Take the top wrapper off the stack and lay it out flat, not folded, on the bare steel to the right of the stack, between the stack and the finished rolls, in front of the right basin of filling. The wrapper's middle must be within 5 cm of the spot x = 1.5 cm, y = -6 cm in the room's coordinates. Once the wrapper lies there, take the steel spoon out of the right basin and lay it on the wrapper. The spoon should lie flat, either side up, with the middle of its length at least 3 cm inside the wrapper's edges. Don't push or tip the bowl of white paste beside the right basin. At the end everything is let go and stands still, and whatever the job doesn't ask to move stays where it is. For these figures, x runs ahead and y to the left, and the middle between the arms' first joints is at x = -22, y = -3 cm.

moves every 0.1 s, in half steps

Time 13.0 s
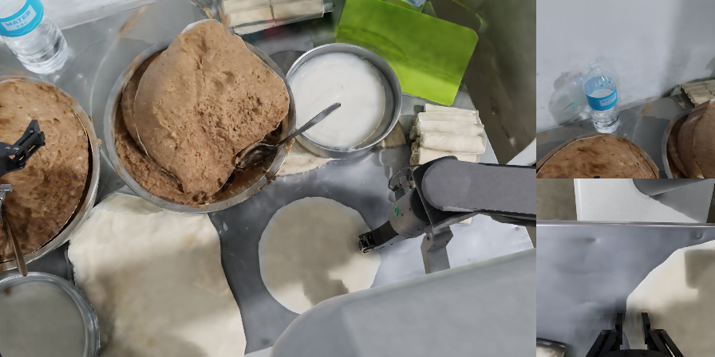C574 R539741287483598495405482473022e621641275 L412677314498559581600499503071e449667194

R499496502500500500505
hold
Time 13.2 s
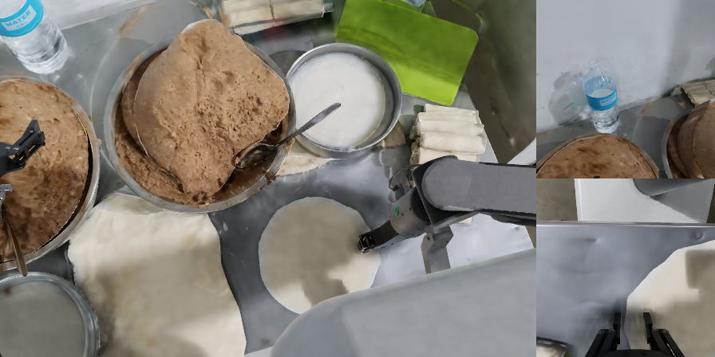C574 R539741287483598495405482473025e621641275 L412677314498559581600499503071e449667194

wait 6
R502484501500506500500
R503468503498510499500
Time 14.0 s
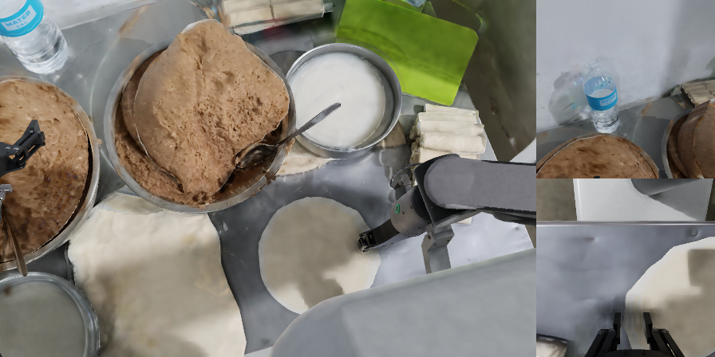C574 R540739287483598495405482475025e622641275 L412677314498559581600499503071e449667194

R498442516493524497500
R490422532489538496500
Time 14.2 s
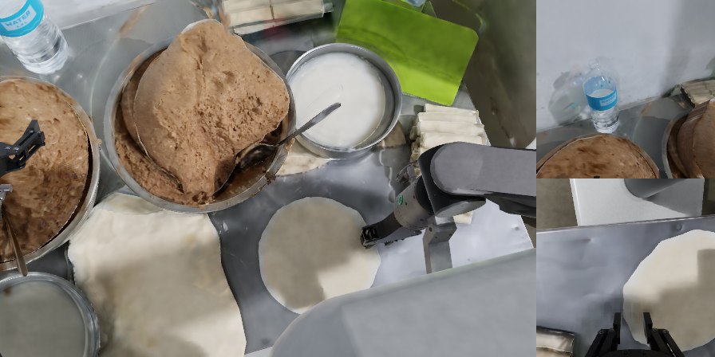C574 R540732288484598492402483487025e623639276 L412677314498559581600499503071e449667194

R477418553490546498500
R473424560488552498500
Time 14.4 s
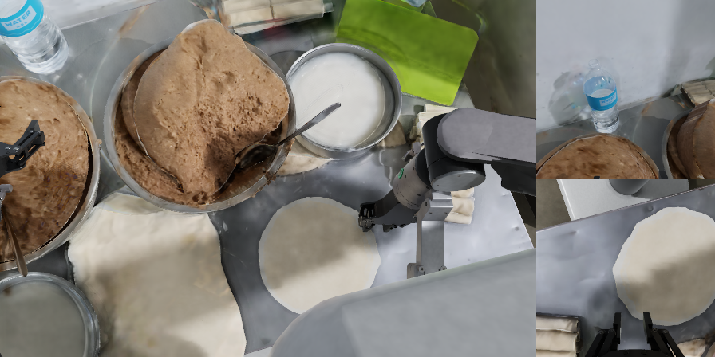C574 R538724293484598490401484506025e622638278 L412677314498559581600499503071e449667194

R469426563486554497500
R467426564486554497500e475482542
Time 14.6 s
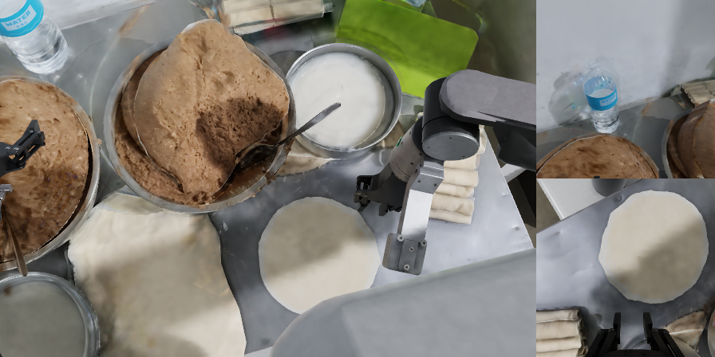C574 R535717299483598487404487527025e620637280 L412677314498559581600499503071e449667194

R469426565486554497500e474474546
R474426569487552495500
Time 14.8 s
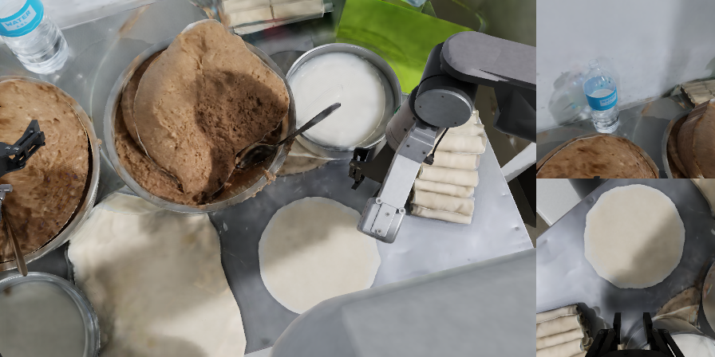C574 R532710305482597485411491546025e617635285 L412677314498559581600499503071e449667194

R467432569487554495500
R463436569486554497500
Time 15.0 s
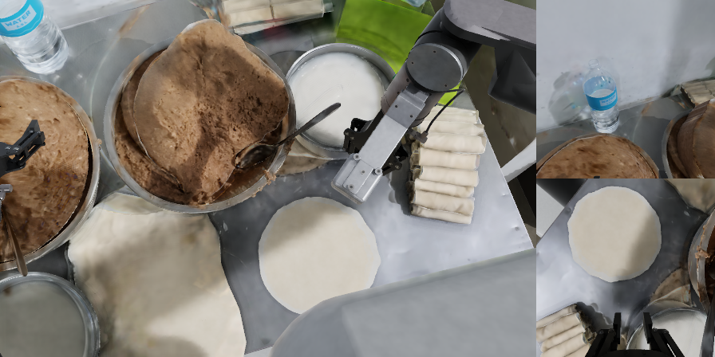C574 R528703311480596483423495563025e614632289 L412677314498559581600499503071e449667194

R463446576485552494500
R460456581485554494500e453460551
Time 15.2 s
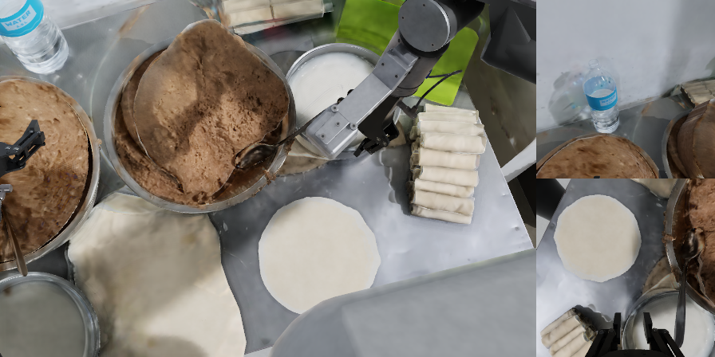C574 R525698318478596480437502577025e610628294 L412677314498559581600499503071e449667194

R460466577489548496500
R463474569491542496500
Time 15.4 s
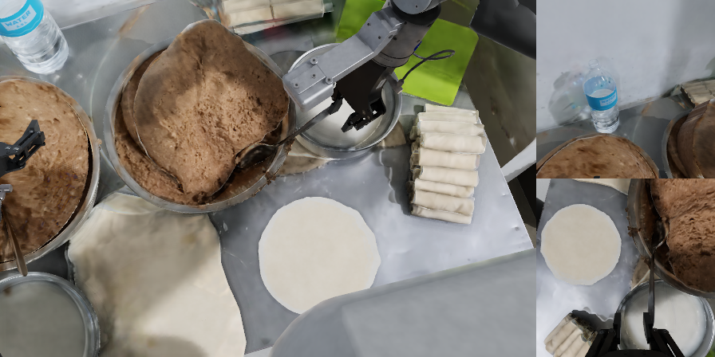C574 R521695326477595480451506587025e606626298 L412677314498559581600499503071e449667194

R472484545491528496500
R481488527494518498500e478474519
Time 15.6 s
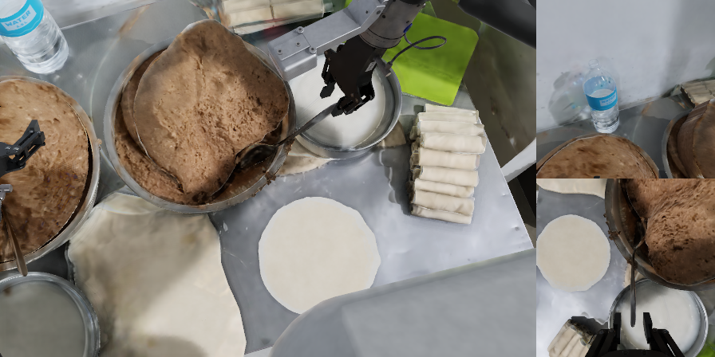C574 R518693329475595480459509591025e602625300 L412677314498559581600499503071e449667194

R493496512498508499500e493478512
R502500507
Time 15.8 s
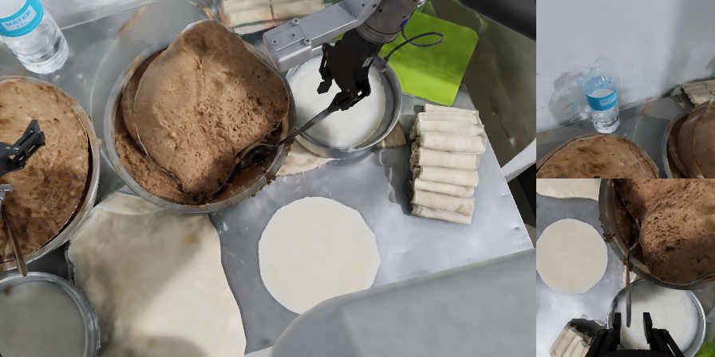C574 R518692331475595480461509592025e602623301 L412677314498559581600499503071e449667194

hold
hold
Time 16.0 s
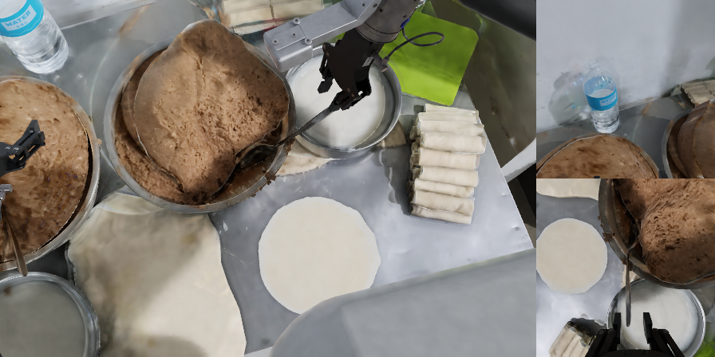C574 R518693331475595480461509592025e602623301 L412677314498559581600499503071e449667194

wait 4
R496522494500502500500
R492544488500504500500
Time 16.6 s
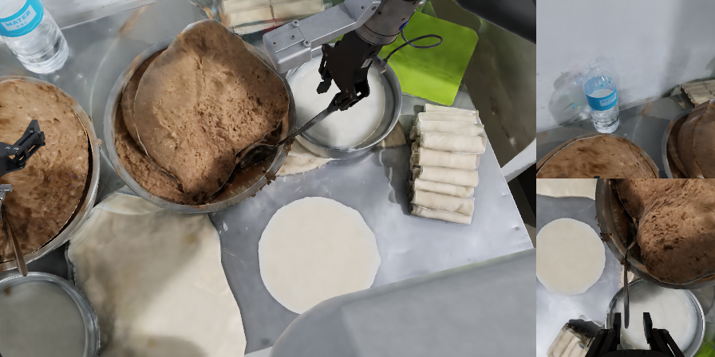C574 R517695331474595481462508592025e602624301 L412677314498559581600499503071e449667194

R489556479498504499500
R489558479498504499500e493506502
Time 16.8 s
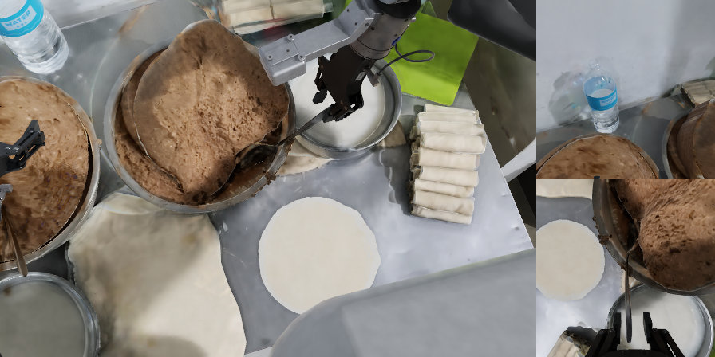C574 R516701329474595481464508593025e601626300 L412677314498559581600499503071e449667194

R492544482e492496505
R498530493
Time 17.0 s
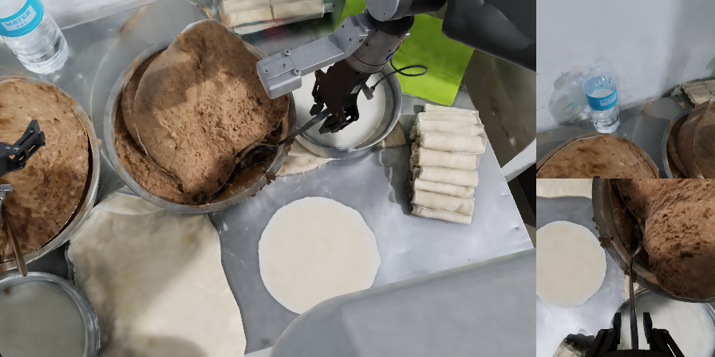C574 R515705327474595481464509593025e601626301 L412677314498559581600499503071e449667194

R494516498501500498495
R495514496498500499495
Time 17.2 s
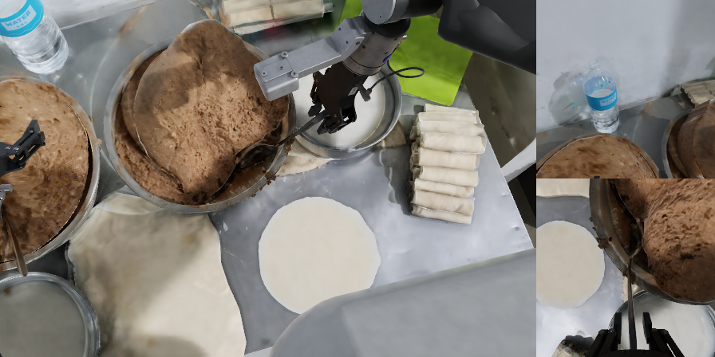C574 R515706327475595481464509593023e600626301 L412677314498559581600499503071e449667194

R497508497500500500476
R501504498500500500479e500490504
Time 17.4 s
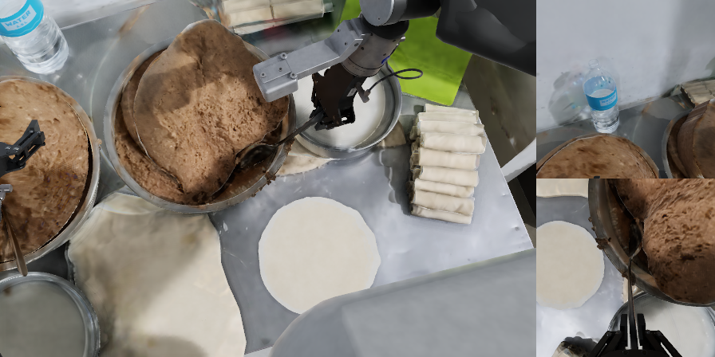C574 R515707327474595481464509593007e600626301 L412677314498559581600499503071e449667194

R500502496500500500490e500490504
R502498507
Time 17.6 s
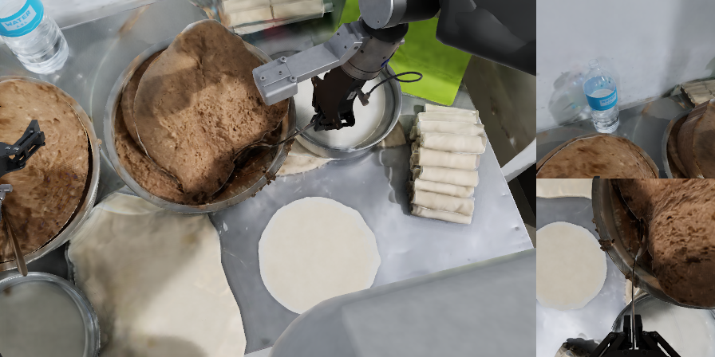C574 R515707326474595480464510593003e600625301 L412677314498559581600499503071e449667194

R500498504
R500498504
R501488503
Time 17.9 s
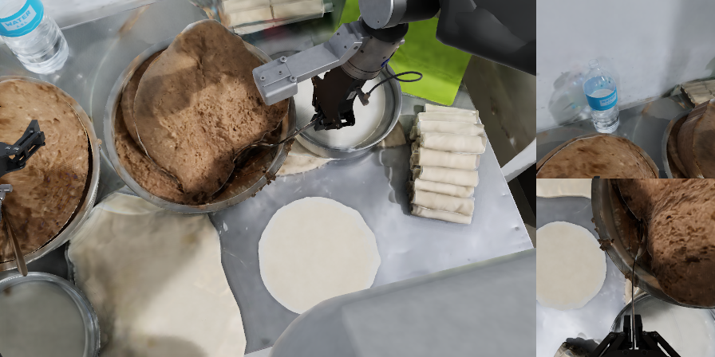C574 R515707326475595481464509593003e600625301 L412677314498559581600499503071e449667194

R504476501
R505456498
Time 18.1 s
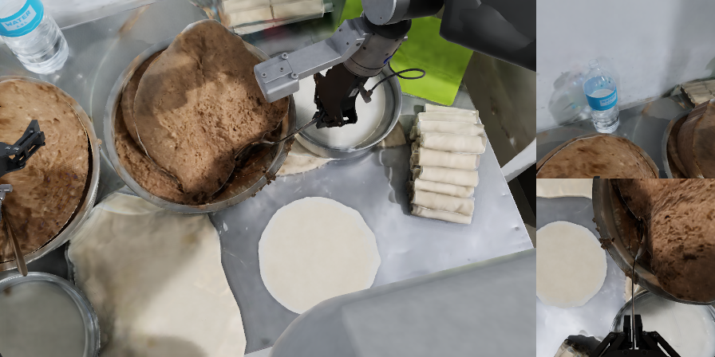C574 R515704326475595481465509593003e601624301 L412677314498559581600499503071e449667194

R507442494
R507442488e519458505
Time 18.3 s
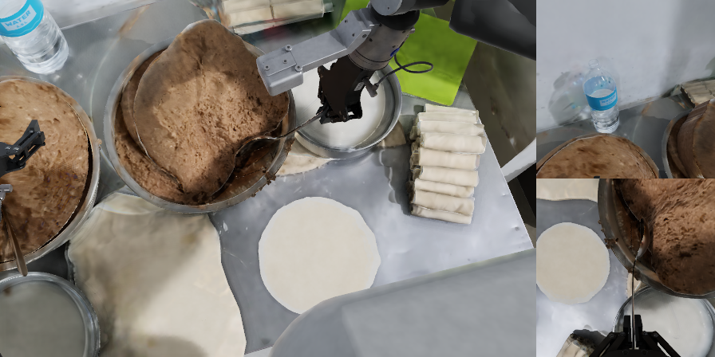C574 R516698326474595481465509593003e603621301 L412677314498559581600499503071e449667194

R508448484e520456503
R510472491
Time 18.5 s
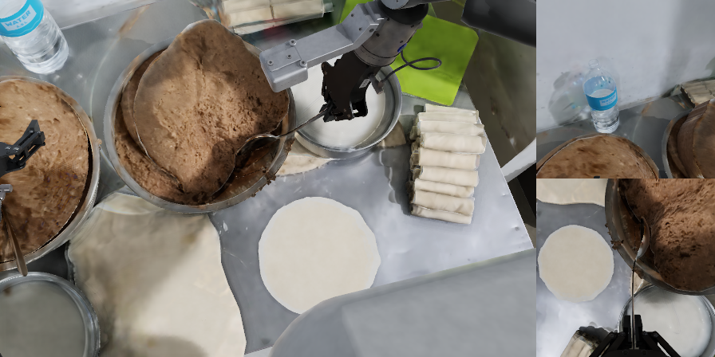C574 R517694325474595481465509593003e605617302 L412677314498559581600499503071e449667194

R504490495
R502500494
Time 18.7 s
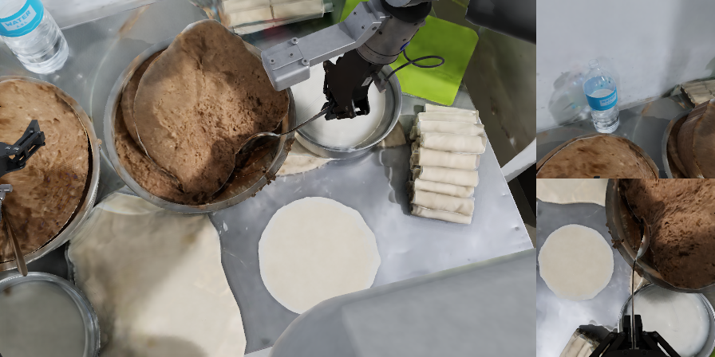C574 R517693325474595482465508593003e605616302 L412677314498559581600499503071e449667194

R500500496
R500500496
R500502494
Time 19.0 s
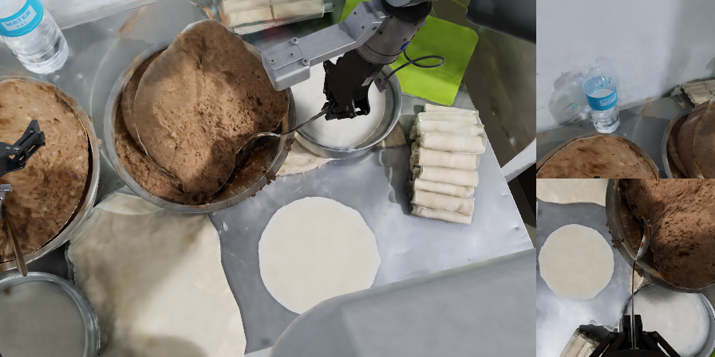C574 R517693325474595482465509593003e605616302 L412677314498559581600499503071e449667194

R500500496
hold
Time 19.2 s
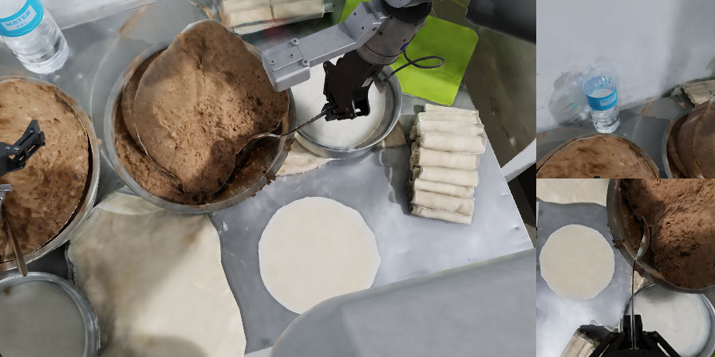C574 R517693324474595481465509593003e605616302 L412677314498559581600499503071e449667194

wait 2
R504502484503498503498
R510502469507498509498
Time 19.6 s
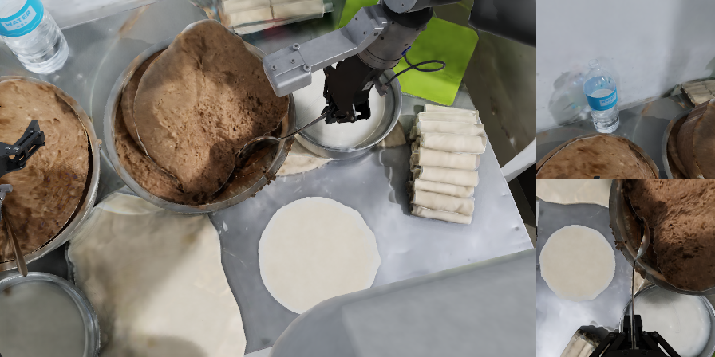C574 R518693322473595483463506593003e608617300 L412677314498559581600499503071e449667194

R524508438514498518498
R533512414520496525498
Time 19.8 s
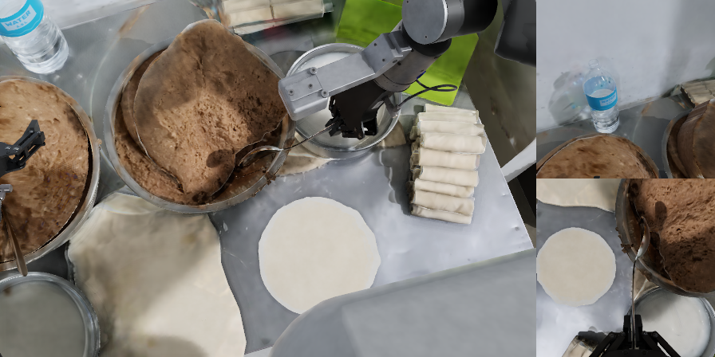C574 R519694317465593490462496593003e616617295 L412677314498559581600499503071e449667194

R536534405522494528498
R533552414523494530498
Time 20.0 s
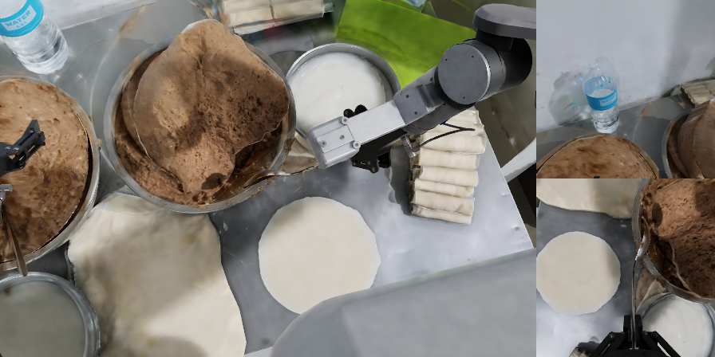C574 R521697309455589498461482590003e626618286 L412677314498559581600499503071e449667194

R529574423523496530498
R527590429522496528498
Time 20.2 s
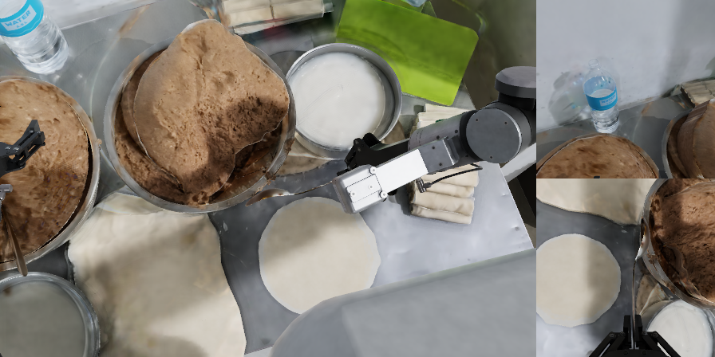C574 R523703303444583506462468587003e632618279 L412677314498559581600499503071e449667194

R526598431520496527498
R526598433520496527498
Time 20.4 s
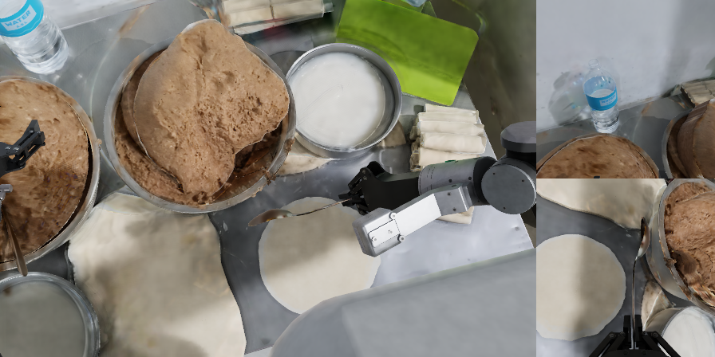C574 R524712298435575513465455582003e634620274 L412677314498559581600499503071e449667194

R529600436520496527498
R525600439519496524498
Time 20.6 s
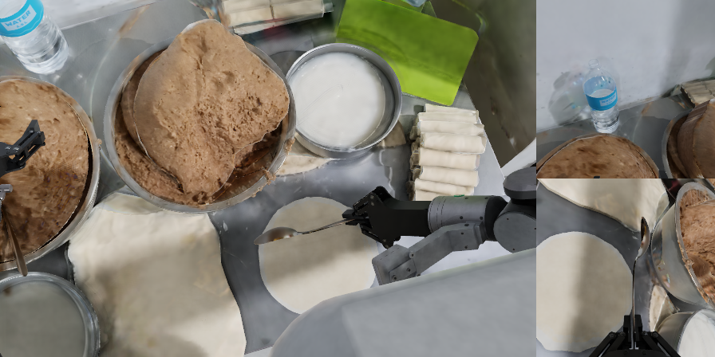C574 R526721293427566518469444577003e634623272 L412677314498559581600499503071e449667194

R520592452508498512498
R513582466e484550485
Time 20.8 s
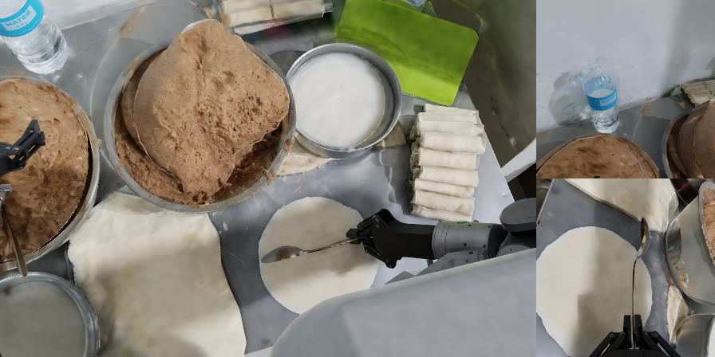C574 R528730289425563519470442576003e632628272 L412677314498559581600499503071e449667194

R504556484e488540487
R504542489
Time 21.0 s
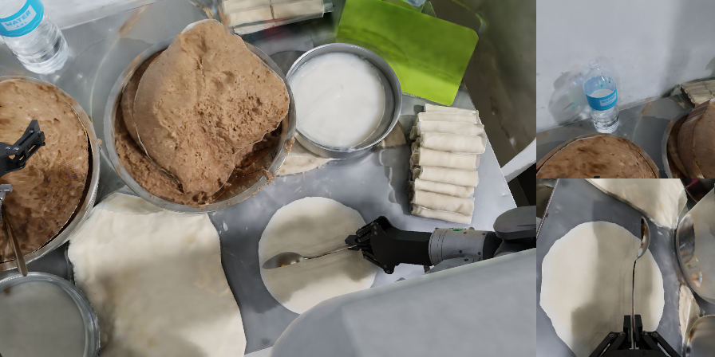C574 R528735287425563519470442576003e631632270 L412677314498559581600499503071e449667194

R502528494
R500522500
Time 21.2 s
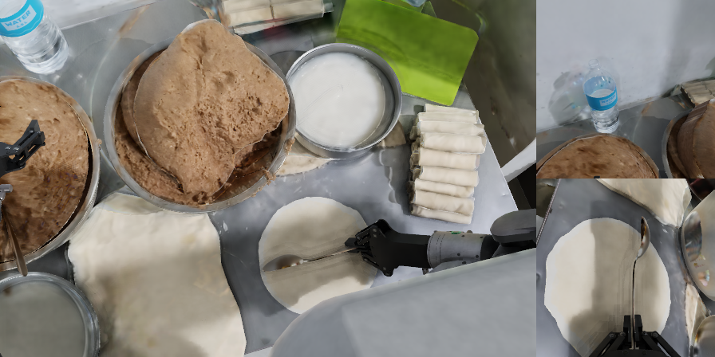C574 R528737287425563519470442576003e630634270 L412677314498559581600499503071e449667194

R500516500
R501514498
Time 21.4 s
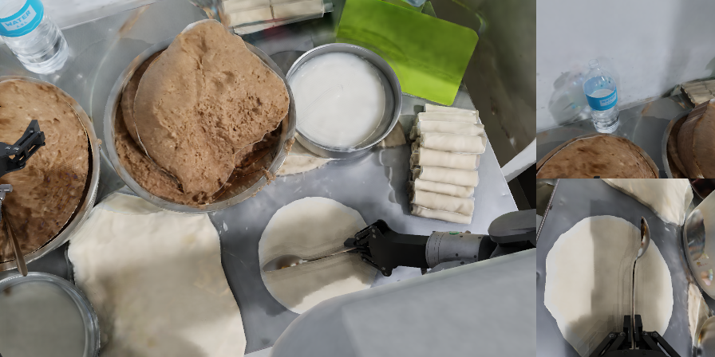C574 R528739287425563519470442576003e630635270 L412677314498559581600499503071e449667194

R501508498
hold
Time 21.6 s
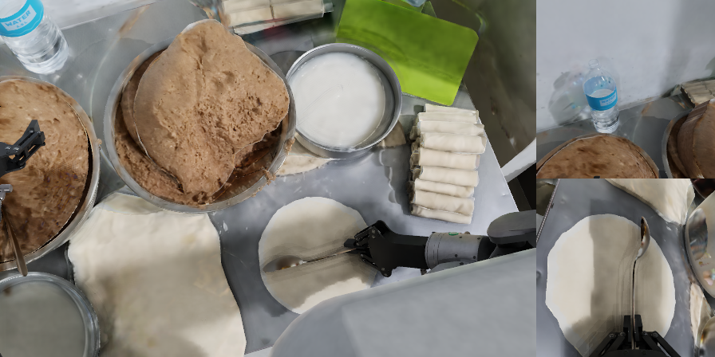C574 R528739287425563519470442576003e629635270 L412677314498559581600499503071e449667194

hold
hold
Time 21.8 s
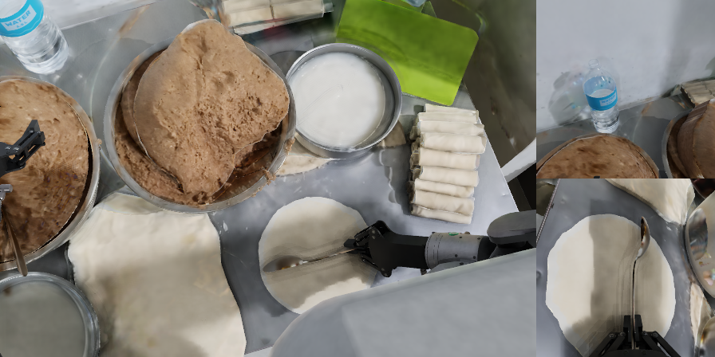C574 R528739287425563519470442576003e629635270 L412677314498559581600499503071e449667194

R500498500500500500514
R500496500500500500508
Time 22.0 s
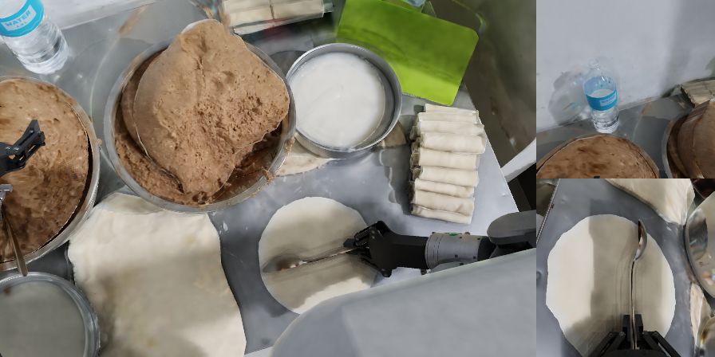C574 R528739287425563519471442576008e629635270 L412677314498559581600499503071e449667194

R500494500500500500513
R502492501500500500506
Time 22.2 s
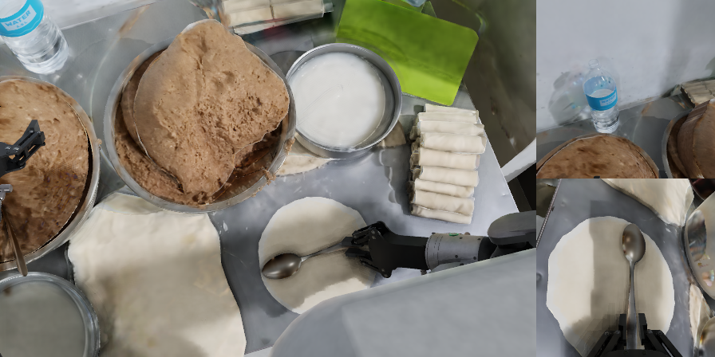C574 R528739287425563519471442576015e630635270 L412677314498559581600499503071e449667194

R502492501500500500510
R501494503500500500507
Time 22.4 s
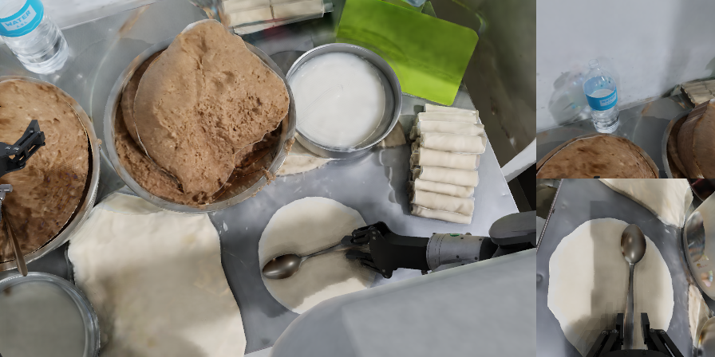C574 R528738286424563518471442576021e630634270 L412677314498559581600499503071e449667194

R508488501500500500505
R515482499
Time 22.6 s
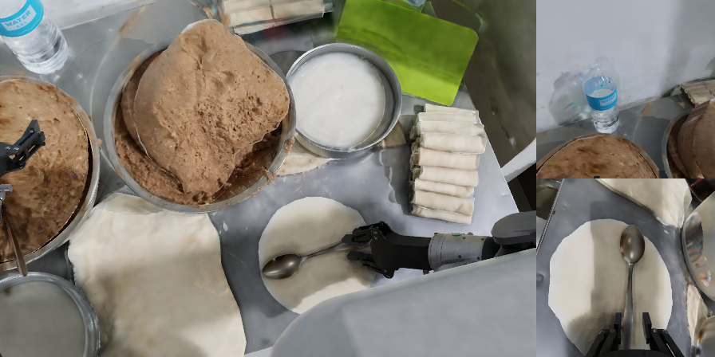C574 R529737286424563518471443576023e631633270 L412677314498559581600499503071e449667194

R524470499
R531462497
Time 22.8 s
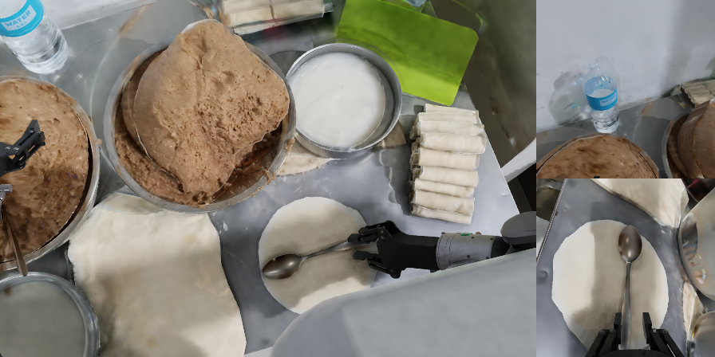C574 R531733286424563518471442576024e633630269 L412677314498559581600499503071e449667194

R540450496491504490500
R546444498481508482500
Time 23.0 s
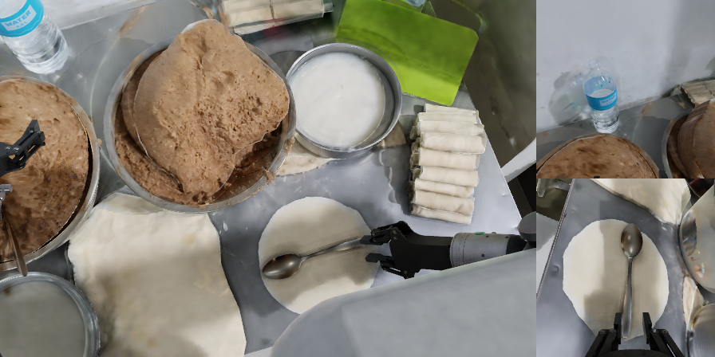C574 R536729284428568516469449580024e636624268 L412677314498559581600499503071e449667194

R543430506477510481500
R544430508478510479500
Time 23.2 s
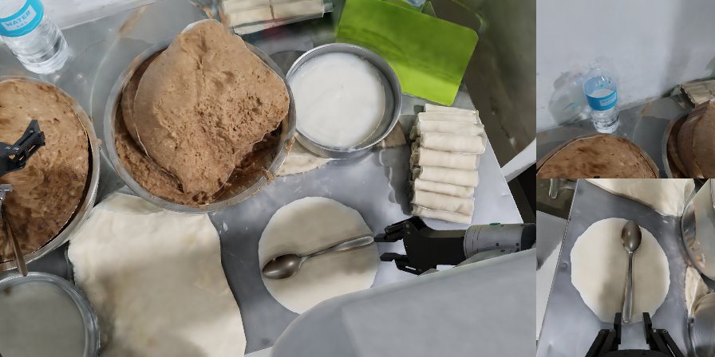C574 R541723284434574512469459586024e640616266 L412677314498559581600499503071e449667194

R541430509479510481505
R541432509479510481505
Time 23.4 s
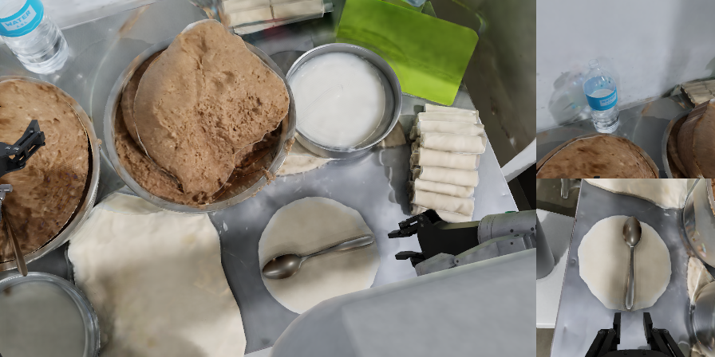C574 R545717283440580507470469590026e642609264 L412677314498559581600499503071e449667194

R531450510486508486500
R517464511493504491500
